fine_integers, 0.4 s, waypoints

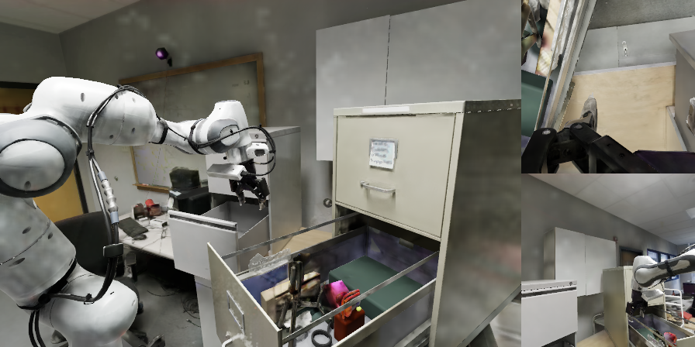R 490 -92 468, 21 -5 -98, 11 99 -3, 87. Camera -155 -573 764, 80 55 -23, 56 -83 -5
49038,-9170,46751,1548,29206,-587,8724

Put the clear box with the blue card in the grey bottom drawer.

43414,-22530,45283,4581,28474,7427,8751
